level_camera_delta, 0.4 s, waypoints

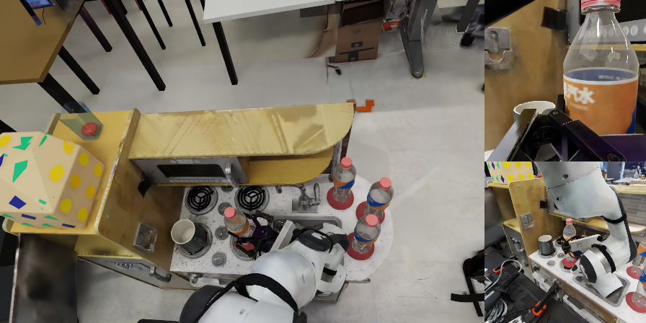R -208 951 337, -86 -9 51, 51 1 86, 65. Camera 1141, -17 85 50, 98 19 0

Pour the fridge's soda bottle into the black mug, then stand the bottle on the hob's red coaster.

R503513497500500499460
